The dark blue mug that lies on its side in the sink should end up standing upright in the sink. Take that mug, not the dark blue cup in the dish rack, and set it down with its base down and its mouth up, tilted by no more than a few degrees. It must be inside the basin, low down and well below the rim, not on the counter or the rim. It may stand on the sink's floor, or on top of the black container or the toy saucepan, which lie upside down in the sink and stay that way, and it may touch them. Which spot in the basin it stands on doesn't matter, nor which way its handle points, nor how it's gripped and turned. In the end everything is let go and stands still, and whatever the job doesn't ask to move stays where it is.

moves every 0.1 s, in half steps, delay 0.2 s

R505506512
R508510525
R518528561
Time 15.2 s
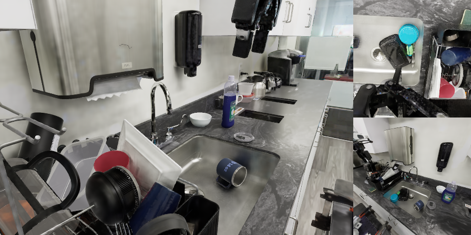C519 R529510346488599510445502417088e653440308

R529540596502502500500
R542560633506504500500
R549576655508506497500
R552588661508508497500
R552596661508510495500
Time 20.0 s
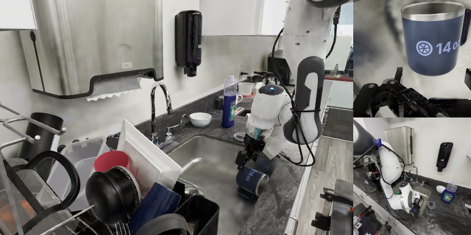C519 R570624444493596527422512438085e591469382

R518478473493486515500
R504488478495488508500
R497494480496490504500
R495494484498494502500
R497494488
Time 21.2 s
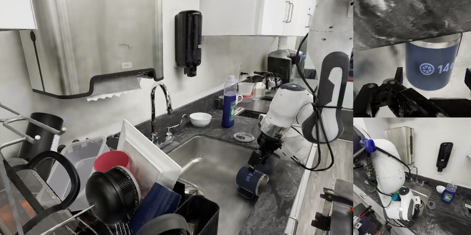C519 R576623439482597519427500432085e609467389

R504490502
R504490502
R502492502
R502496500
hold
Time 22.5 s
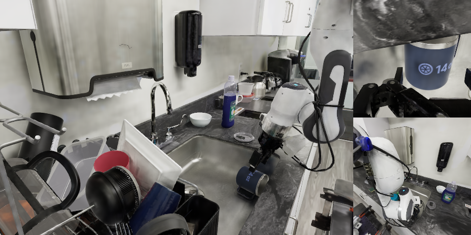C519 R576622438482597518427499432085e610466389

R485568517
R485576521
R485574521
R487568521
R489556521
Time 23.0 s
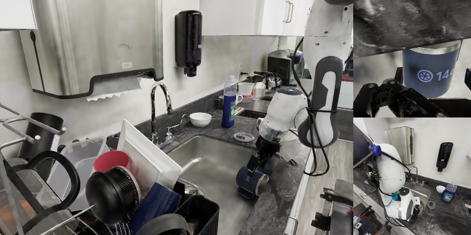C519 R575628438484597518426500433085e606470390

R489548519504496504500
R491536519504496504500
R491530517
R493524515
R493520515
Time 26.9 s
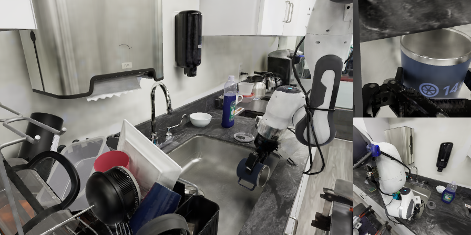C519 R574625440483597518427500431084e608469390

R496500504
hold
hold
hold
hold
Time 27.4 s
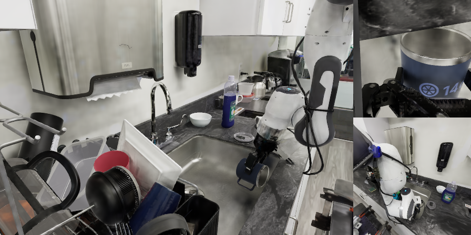C519 R573626441483597519427500431084e607469391

R496496502502496498490
R494492506504494494490
R493490511509484481490
R491488513512474471490
R489488515515462457490
R487484515518454447490
R489482519518448441490
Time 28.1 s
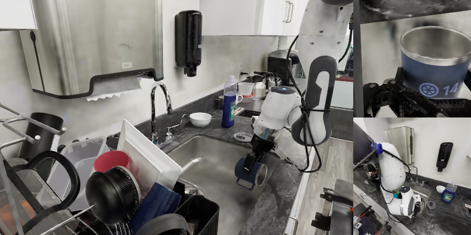C519 R572626442488597521432507427084e601469388

R493480521517446437490
R498480524513448435490
R502482526509448435490
R504484528505448433490
R502488526501448432490
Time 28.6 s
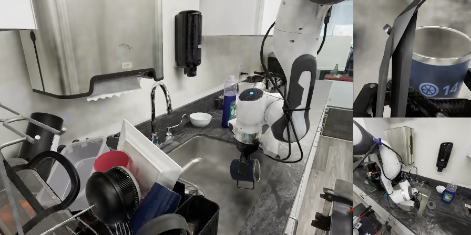C519 R567625444514594531463534413084e586469378

R500494524497450430490
R498502524495452428490
R496508524491454426490
R496512522489458427490
R495514520485462425490
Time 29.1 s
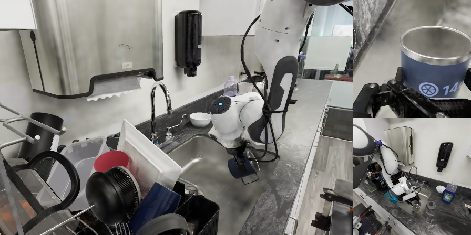C519 R565623448539582541506542409084e578472373

R495516518482464423490
R497518518478468423490
R497518516478472421490
R499526516477478428490
R499532516477482433490
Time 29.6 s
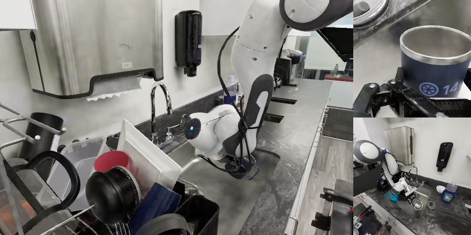C519 R562624452560563549544525414084e569483372

R503540510483490453490
R506544506488496469490
R512540501491502481490
R514532499491504485490
R510520495493506488490
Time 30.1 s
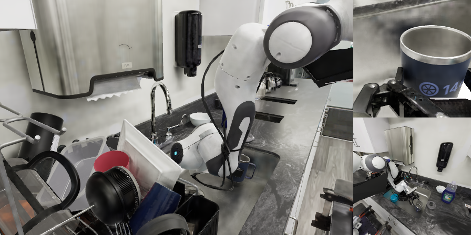C519 R560630454570548553558505419084e562499371

R505514490493506488490
R501512484493506490490
R497516480491506493490
R492518476491506493490
R490522475491506493490
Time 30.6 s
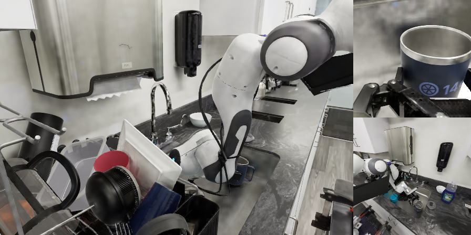C519 R559633454571546553558504419084e561504371

R492522475491504493490
R496522476492504495490
R503518480490504495490
R507516481490506495490
R511514485490506495490
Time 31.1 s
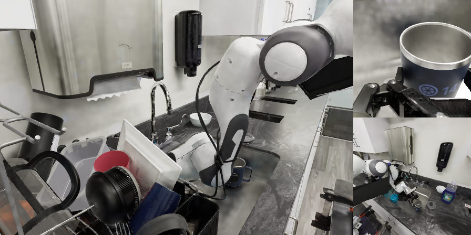C519 R556634453571545554559504419084e560506370

R511514485490506495490
R511514485490506495490
R511514485492506495490
R513512487494506496490
R515512489496504498490
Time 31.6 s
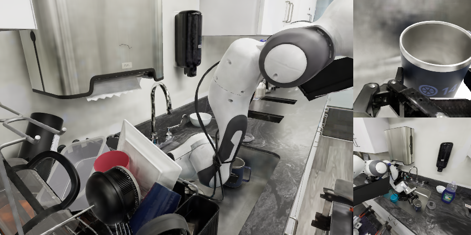C519 R556634452572545553559501419083e560507370

R516510493
R516510493
R516510495
R514510495
R514510495
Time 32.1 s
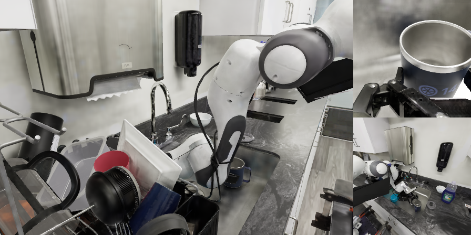C519 R556635451573545551557500418083e560508370

R514510495
R512510495
R512510495
R512510495
R512510495
R512510495
R512510495
R512510495
R512510495
R510506497498502500514
R508500497498502500505
R508500497498502500505
R504496502
R494488506
R489482509
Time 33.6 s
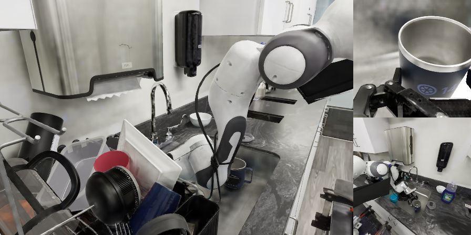C519 R558637450574546548555498417088e561509371

R482474505
R478466504
R472440496
R467416488
R478388480
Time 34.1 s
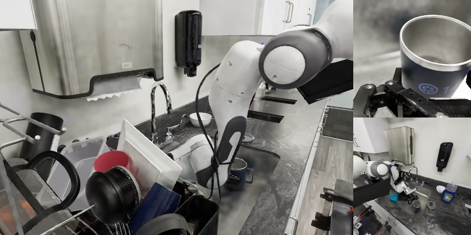C519 R558636450574547548555498417088e561508371

R492366471
R515366465
R533374459
R541400463
R540424469
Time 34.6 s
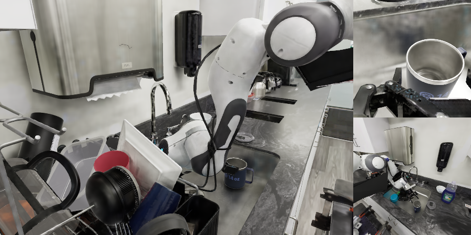C519 R554621448574546549556499417088e561497369

R530450478
R519466487
R509476491504494500500
R502480496504494502500
R498482500504494502500
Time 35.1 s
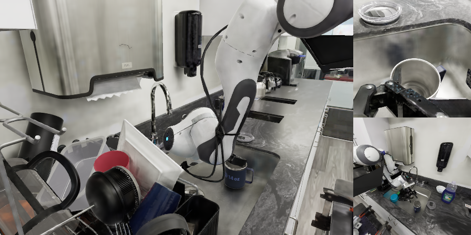C519 R559612444575546547555497416088e564485366

R496482502504494502500
R496482504504494502500
R498486504504496502500
R502492504
R502498504
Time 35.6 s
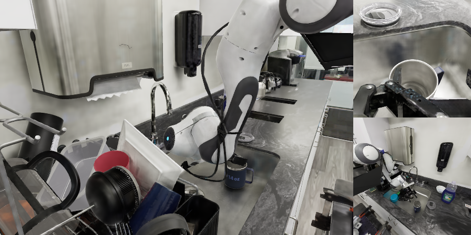C519 R559610443574546549556497417088e565484366

R502502504
R500504502
hold
hold
hold
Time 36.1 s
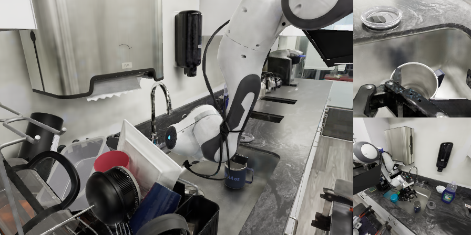C519 R559609443573546550557498418088e565482365

hold
hold
hold
hold
hold
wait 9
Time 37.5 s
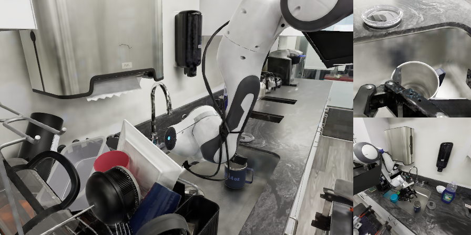C519 R559610444573546550557498418088e565483365

done
